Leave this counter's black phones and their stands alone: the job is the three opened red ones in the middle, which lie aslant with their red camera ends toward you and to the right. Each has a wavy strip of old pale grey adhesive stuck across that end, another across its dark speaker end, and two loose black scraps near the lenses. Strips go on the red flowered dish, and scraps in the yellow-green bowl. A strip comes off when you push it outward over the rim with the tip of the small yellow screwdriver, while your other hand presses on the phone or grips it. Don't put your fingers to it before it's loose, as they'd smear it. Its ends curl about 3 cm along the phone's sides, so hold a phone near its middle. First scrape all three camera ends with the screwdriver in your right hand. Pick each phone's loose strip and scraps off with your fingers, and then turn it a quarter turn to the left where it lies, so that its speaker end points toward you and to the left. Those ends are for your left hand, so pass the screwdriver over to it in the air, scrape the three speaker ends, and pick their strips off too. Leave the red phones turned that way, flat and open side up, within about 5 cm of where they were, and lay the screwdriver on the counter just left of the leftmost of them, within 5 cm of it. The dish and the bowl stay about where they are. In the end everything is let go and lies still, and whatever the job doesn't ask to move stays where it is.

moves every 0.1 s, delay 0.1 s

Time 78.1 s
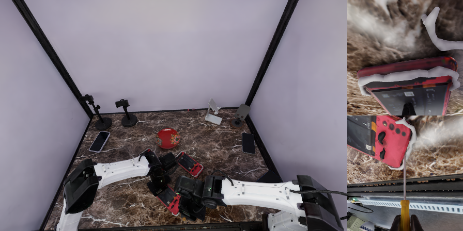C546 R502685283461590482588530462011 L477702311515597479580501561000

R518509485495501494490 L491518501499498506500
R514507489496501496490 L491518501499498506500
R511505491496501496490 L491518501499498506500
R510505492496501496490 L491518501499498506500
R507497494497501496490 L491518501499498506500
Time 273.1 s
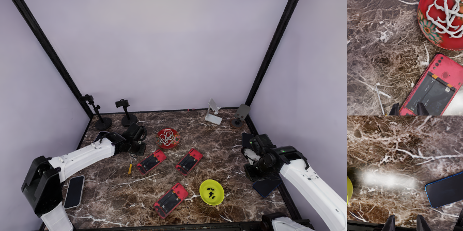C546 R577675321496599516598501520025 L442680358511590542596502471023

L443496431485507504500
L442499429484507504500
L441501427483508505500
L440502426482508505500
L446503430483508505500
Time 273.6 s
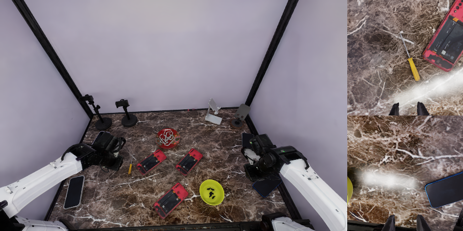C546 R577675321496599516598501520025 L419675335510594531594501466023

L451504433483508505500
L464506445484507504500
L474508455485506504500
L486510469488505502500
L494511478490504502500
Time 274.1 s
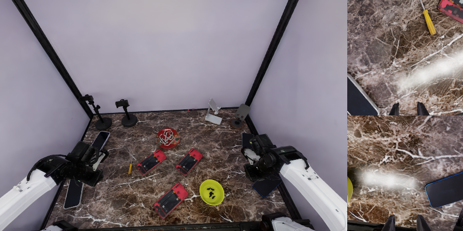C546 R577675321496599516598501520025 L406673320508597522592501462023

L498509484492503501500
L500508488493502500500
L500507489493501500500
L500507490494501500500
L500507491494501500500
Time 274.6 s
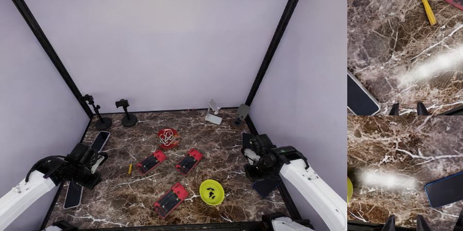C546 R577675321496599516598501520025 L405674317508598519592501460023

L500506493496501500500
L500504496497500500500
L500502498
hold
hold
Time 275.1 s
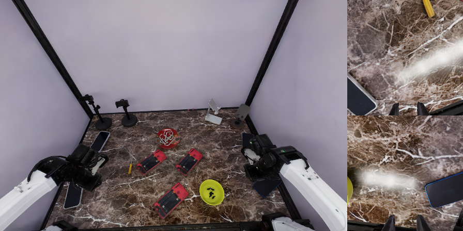C546 R577675321496599516598501520025 L405675315508599514591499459023

hold
hold
hold
hold
hold
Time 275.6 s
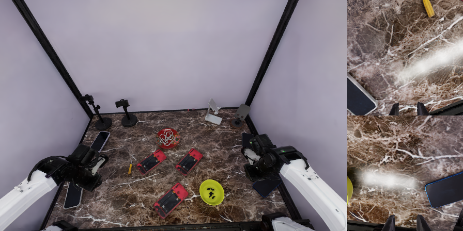C546 R577675321496599516598501520025 L405675315508599514591499459023

hold
hold
hold
hold
hold
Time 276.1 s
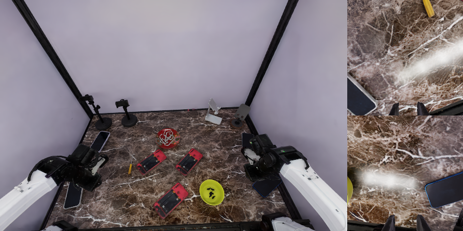C546 R577675321496599516598501520025 L405675315508599514591499459023

hold
hold
hold
hold
hold
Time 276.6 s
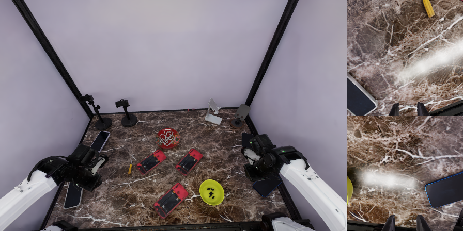C546 R577675321496599516598501520025 L405675315508599514591499459023

done
